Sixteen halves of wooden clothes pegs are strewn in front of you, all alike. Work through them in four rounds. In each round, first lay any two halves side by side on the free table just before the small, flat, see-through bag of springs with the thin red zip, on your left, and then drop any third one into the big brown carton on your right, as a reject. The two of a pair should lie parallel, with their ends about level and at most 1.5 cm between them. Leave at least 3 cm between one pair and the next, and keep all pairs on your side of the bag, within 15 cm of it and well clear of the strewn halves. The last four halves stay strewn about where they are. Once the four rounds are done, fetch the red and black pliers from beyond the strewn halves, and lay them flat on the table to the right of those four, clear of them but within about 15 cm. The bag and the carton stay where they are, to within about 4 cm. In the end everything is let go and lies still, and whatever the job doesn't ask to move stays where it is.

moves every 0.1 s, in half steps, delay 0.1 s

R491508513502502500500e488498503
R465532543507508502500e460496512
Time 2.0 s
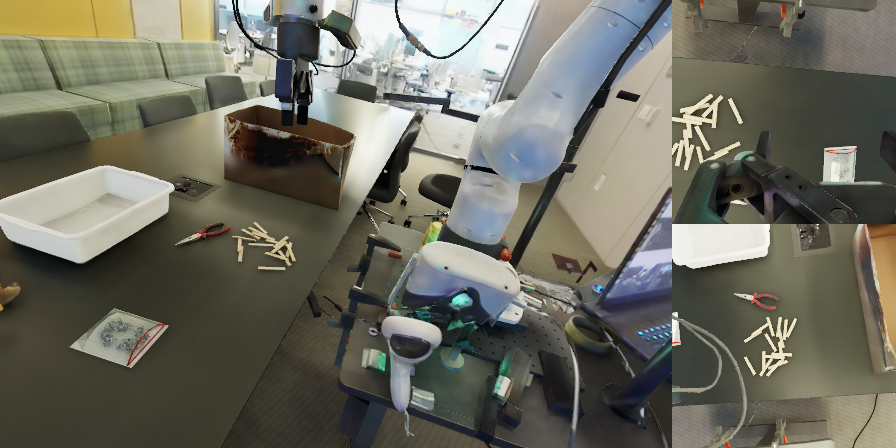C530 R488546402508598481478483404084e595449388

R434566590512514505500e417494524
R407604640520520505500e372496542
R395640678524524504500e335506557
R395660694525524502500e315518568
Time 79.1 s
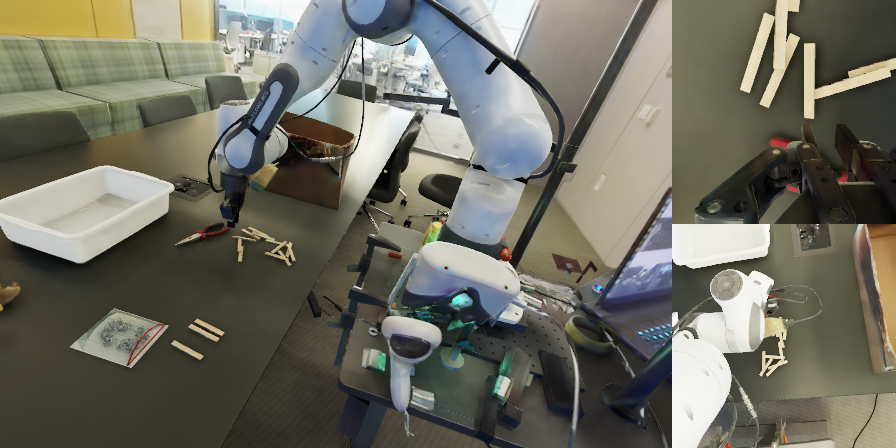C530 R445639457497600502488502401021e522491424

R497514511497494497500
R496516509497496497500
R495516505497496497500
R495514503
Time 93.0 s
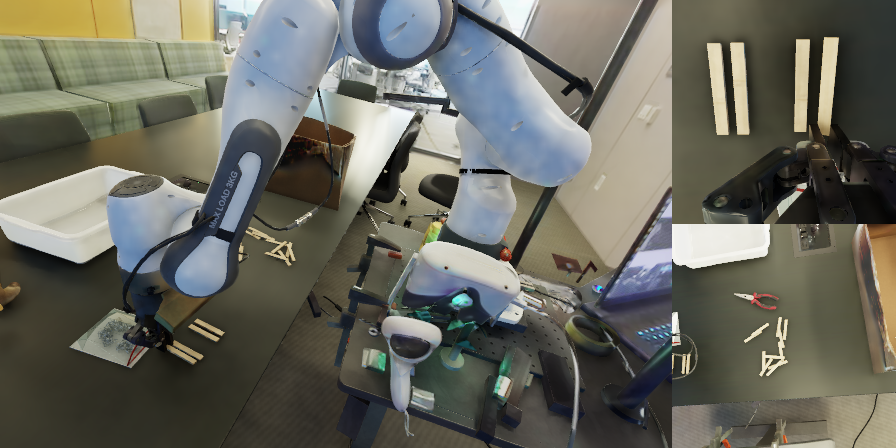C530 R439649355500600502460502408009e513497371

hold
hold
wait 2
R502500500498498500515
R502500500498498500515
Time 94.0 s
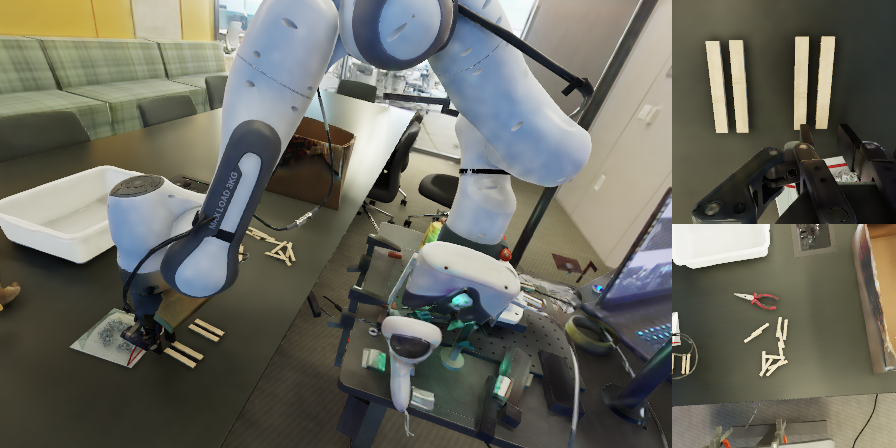C530 R438648355499600502460501408024e513496371

R519420569500510498500
R528428588499512496500
R535440601499514494500
R535458574499508494500
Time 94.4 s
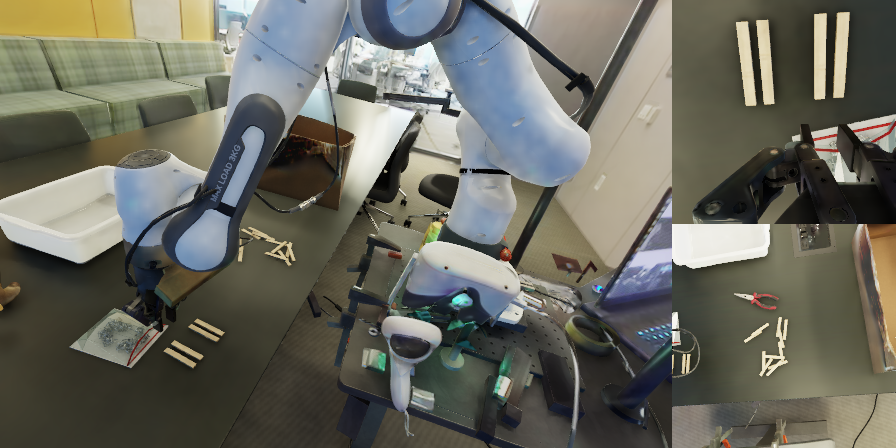C530 R436641364497600502454500411024e516490374

R534466572499510494500
R534472572499514494500
R533474583499518496500
R528476565499514496500
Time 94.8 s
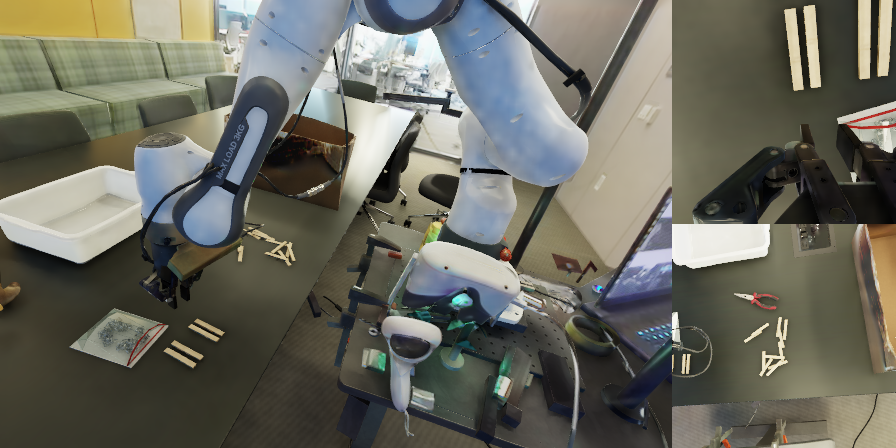C530 R439638376499600502447501415024e517487380

R525476570498516499500
R524478572498520499500
R525480585498524499500
R522480567498518499500
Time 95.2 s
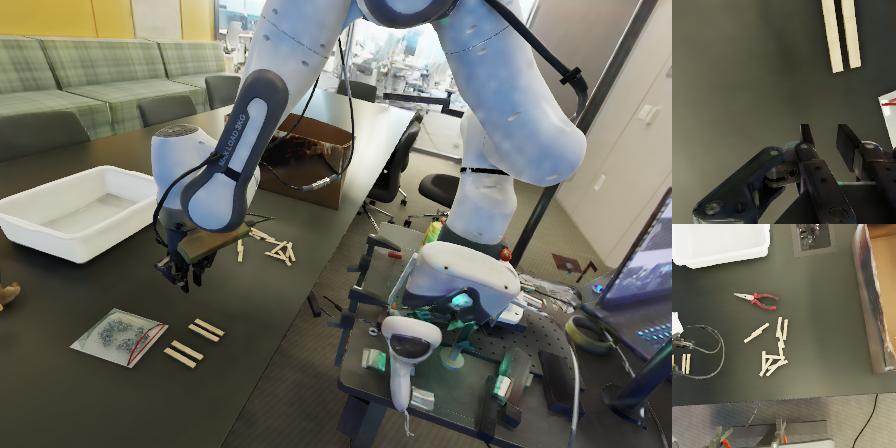C530 R441637387500600502439502421024e517485384

R521482569498520500500
R521482571498524500500
R522482581498528500500
R520482563498522500500
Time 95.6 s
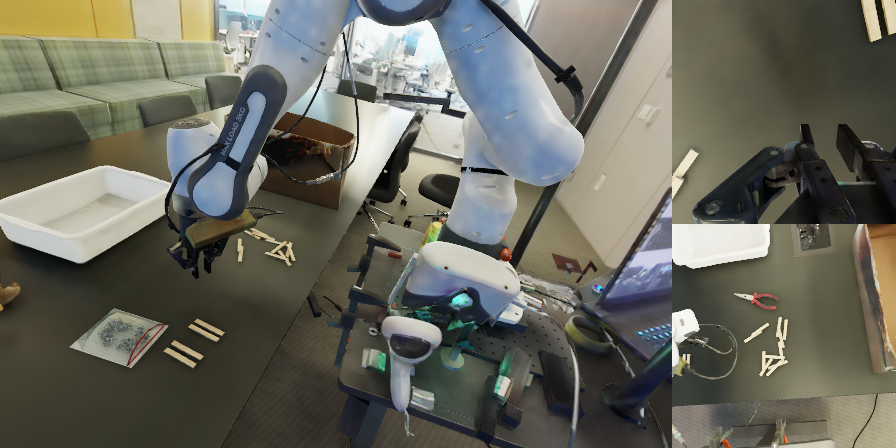C530 R443637399500600502430502428024e518484388

R520482565498524500500
R519482569498526500500
R521484579498530499500
R519484561498524499500
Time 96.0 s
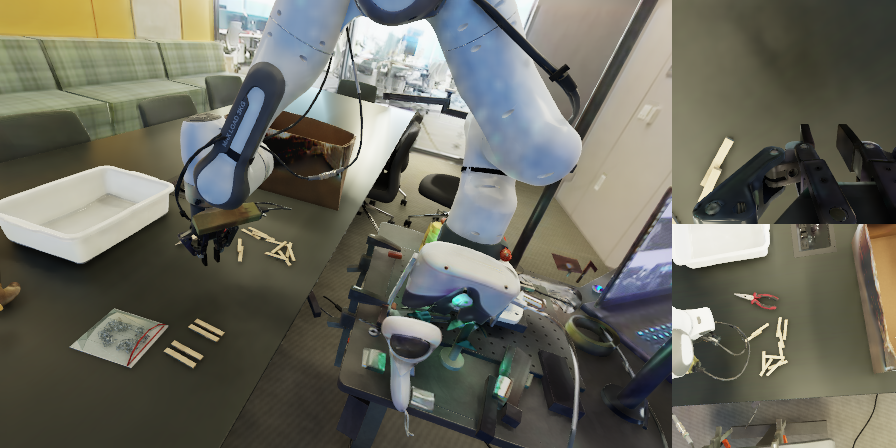C530 R444637411500600502422502438024e518484392

R518486566498524499500
R519486568498526499500
R519488580498530499500
R515488560498522499500
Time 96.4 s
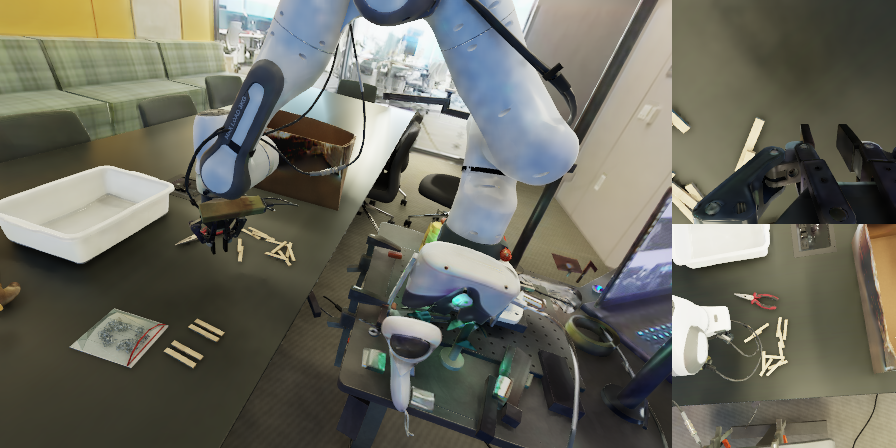C530 R446636422500600503414501448024e518484396

R514492565498522499500
R512498567498524499500
R511502580496526499500
R509502562495520497500
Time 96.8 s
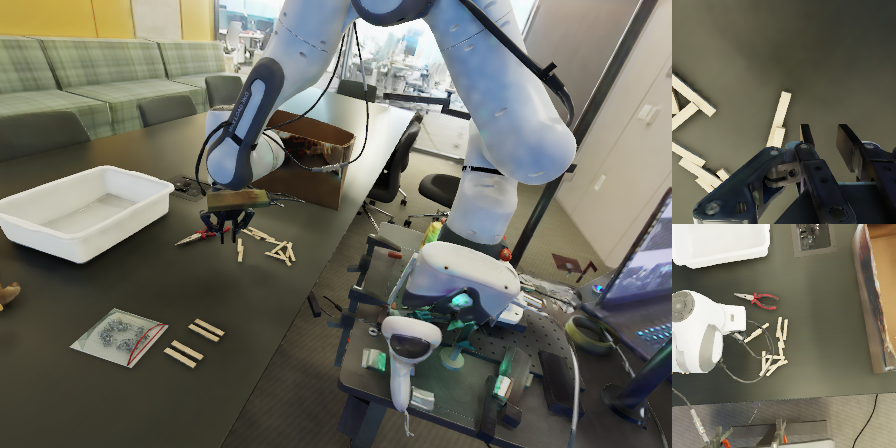C530 R449636433500600503409501459024e518484400

R508512566497520497500
R506520568497522497500
R506522558497520497500
R506532556495518495500
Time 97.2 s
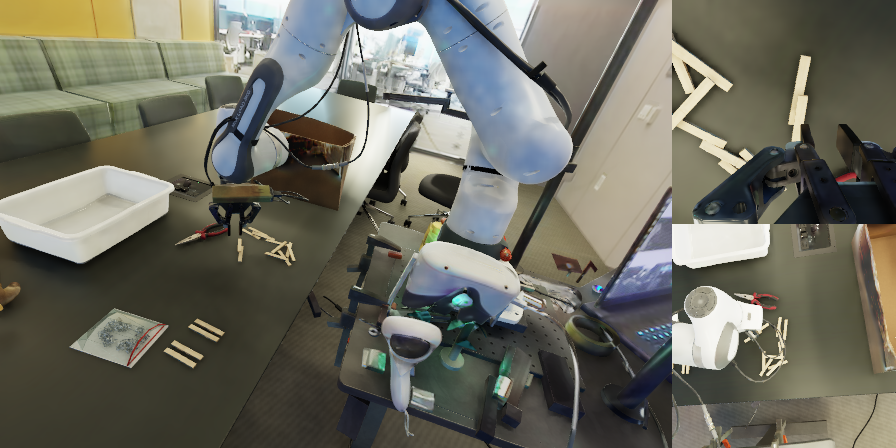C530 R451637444499600503405500469024e518486405

R504536550495516495500
R500532535495512495500
R497534523495508497500
R497534513495506497500
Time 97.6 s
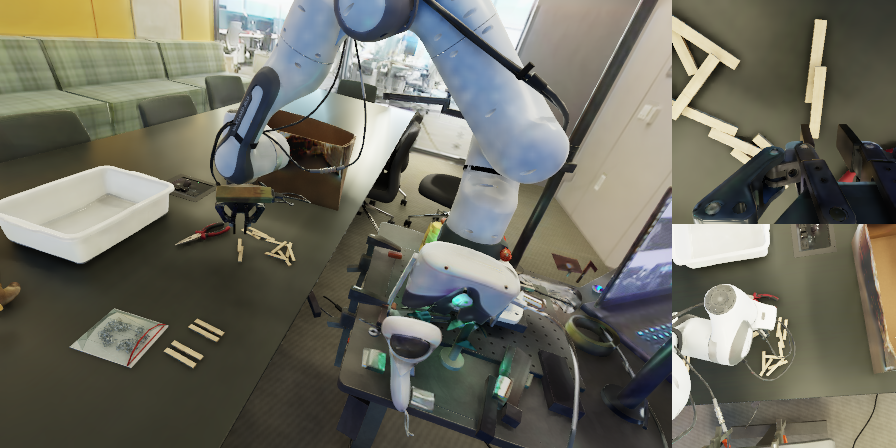C530 R452642452500600503403501476024e516490408

R495528505495504497500
R494528501
R493526498
R493522496
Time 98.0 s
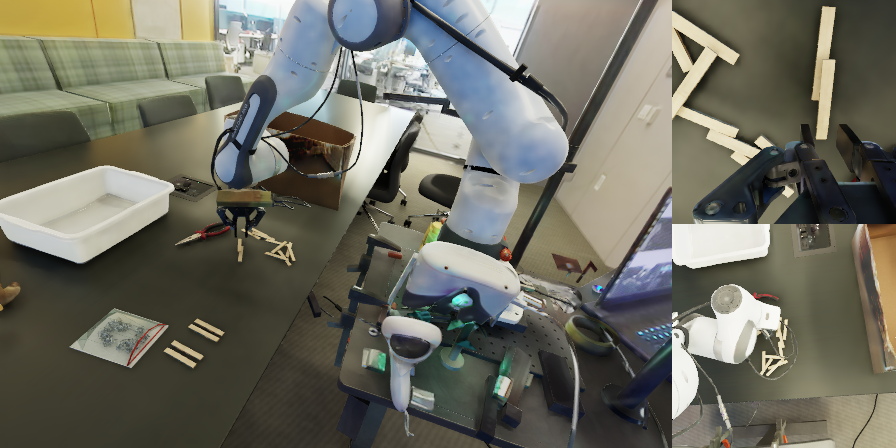C530 R452646454501600503403501478024e515493410

R493520496
R491520496
R491518498
R491516498
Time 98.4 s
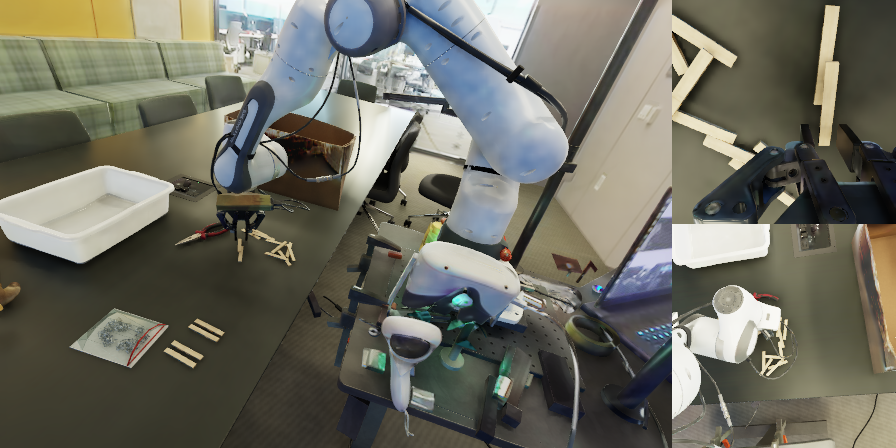C530 R453648454501600503403502478024e514496410

R491514498
R491512498
R491510496
R491506496
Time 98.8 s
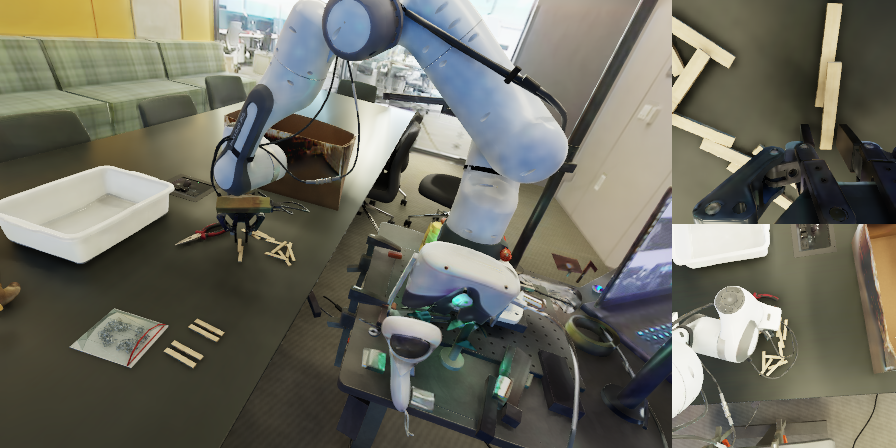C530 R453650454502600503403502478024e513497410

R491504496
R491502498
R493502498
R493502498
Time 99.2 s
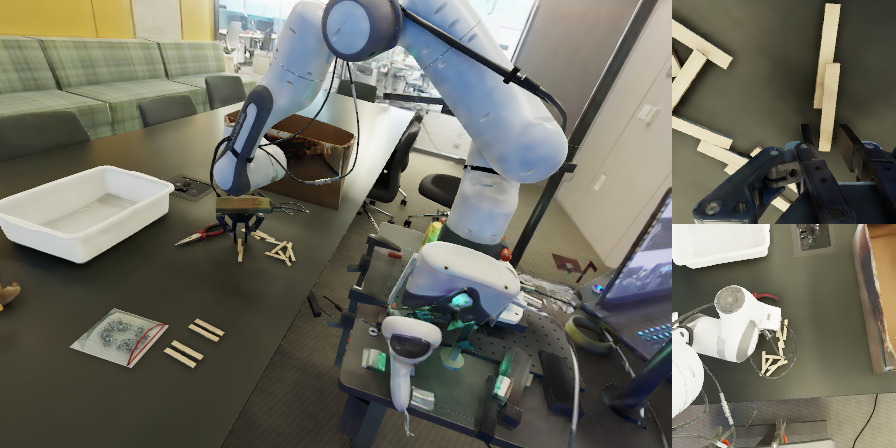C530 R452650454501600502403502478024e513497411

R498502499
hold
hold
hold
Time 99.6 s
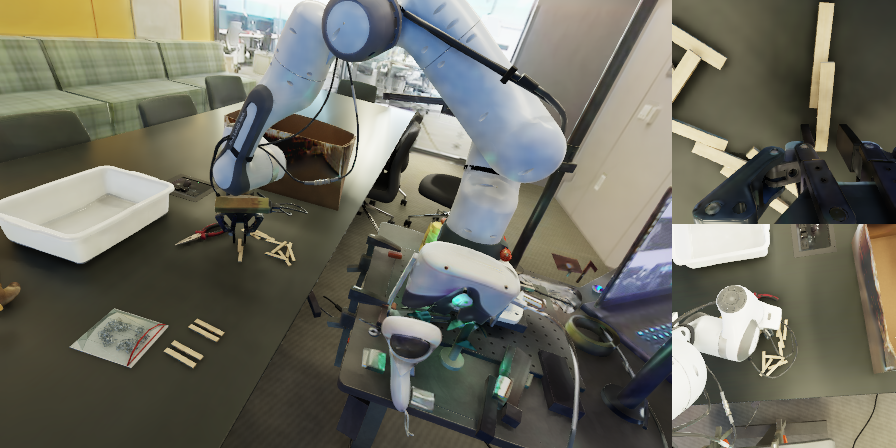C530 R451651454501600501402501479024e513498412

hold
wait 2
R502500500500500500477
R502500500500500500477
R502500500500500500480
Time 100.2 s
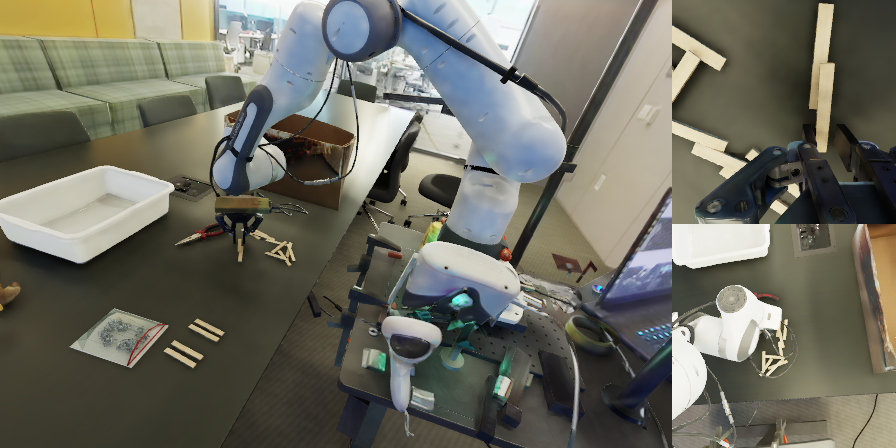C530 R451651454501600501402501479016e513498412

R502500500500500500489
R502492500500500500492
R502484500500500500492
R502468500500500500492
R502454500
R502444500
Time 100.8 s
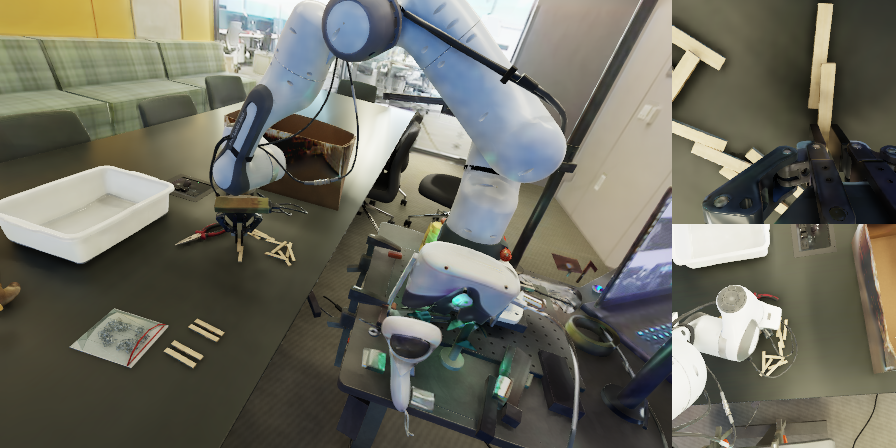C530 R451650454500600501402501479009e514497412

R508438498
R516442496
R519448495
R521460495
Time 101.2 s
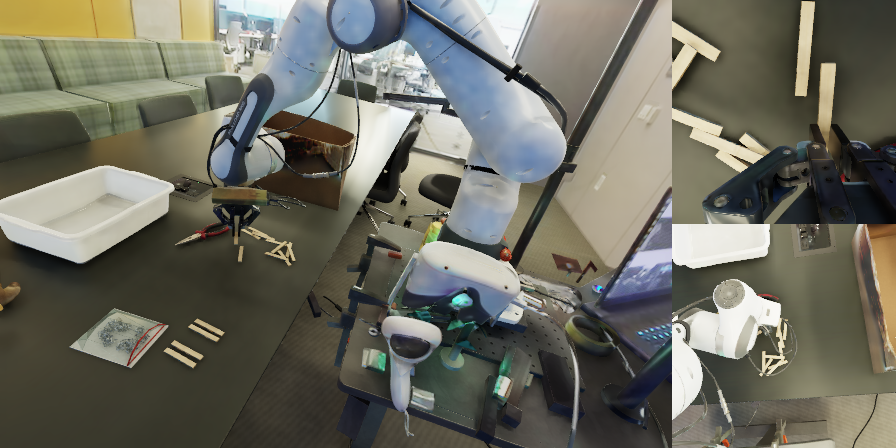C530 R449645454499600501402499479009e515494411

R521472493
R521478493501498496492
R521482495501498496492
R519482495501498496492
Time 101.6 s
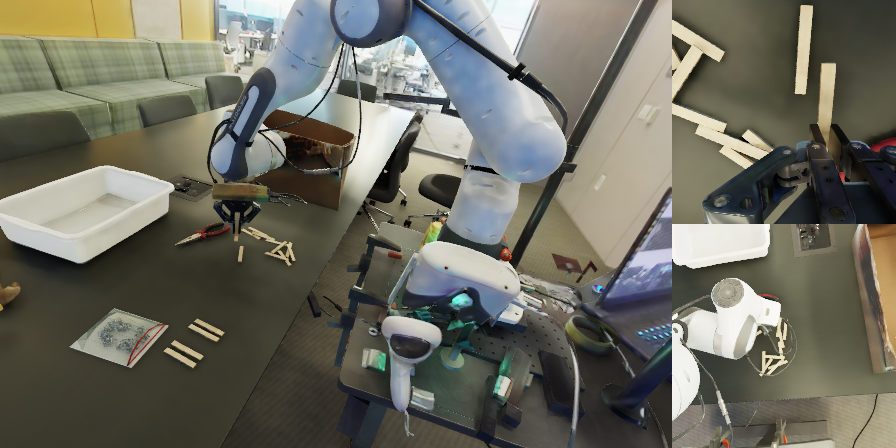C530 R449642454499600500402499479009e516492411

R517482496
R516482496
R510486498
R506492499
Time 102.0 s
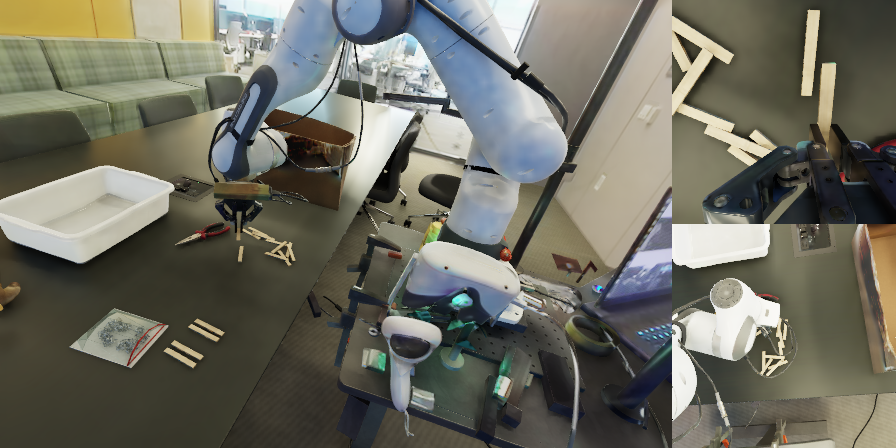C530 R451641454500600501402500479009e517491410

hold
hold
R499506502
R498504500
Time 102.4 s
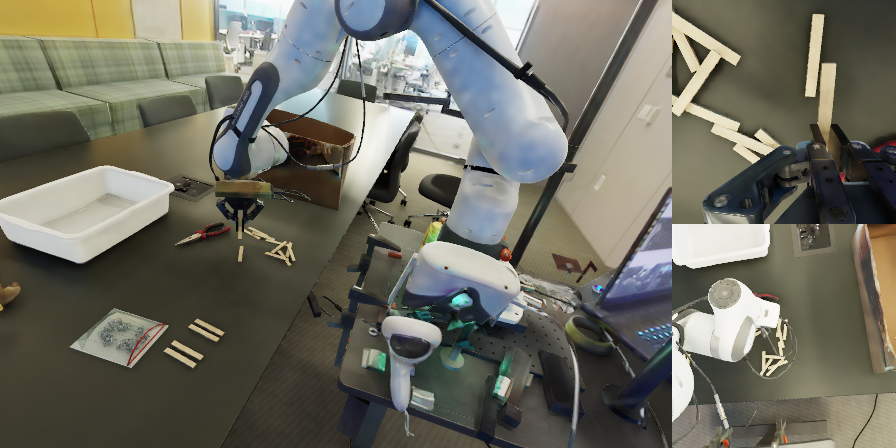C530 R452640453501600501402501478009e517489410

R496504501
R496504501
R496504501
R496504501
R496504501
R496504501
R496504501
R496504501
R496504501
R496504501
R496504501
R496504501
R496502501
hold
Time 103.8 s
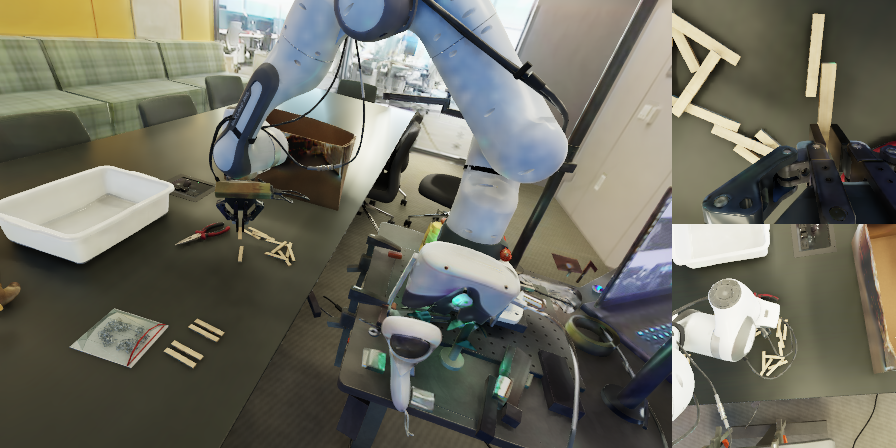C530 R452640453501600501402501478009e517490410

hold
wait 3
R503490512
R505478521500498500492
R513452546500496500492
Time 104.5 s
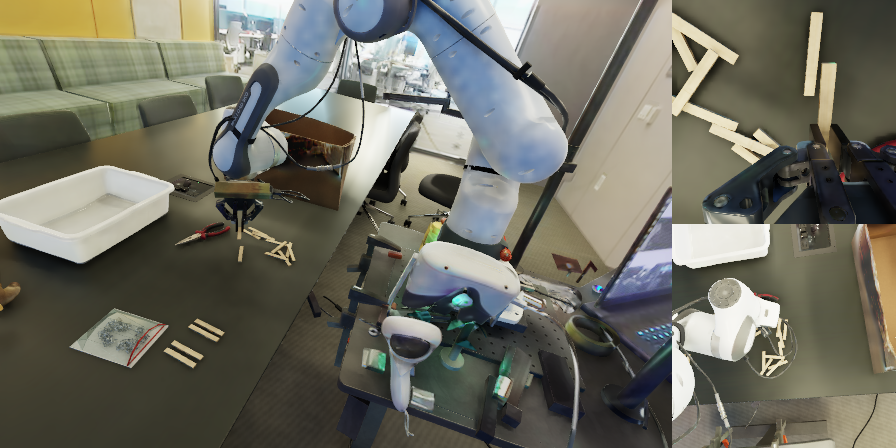C530 R451640454501600501402501478009e517490410

R522428567500494500492
R532402587498490499492
R538382596496488499492
R541372599496486499492
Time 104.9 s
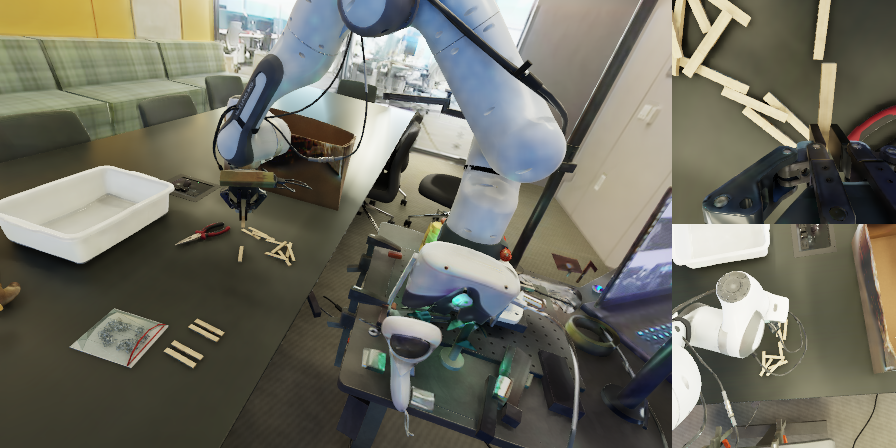C530 R452633464500600503403501477009e520487412

R542370597496484499492
R541372593495482497492
R541376591495480497492
R539378591496478499492
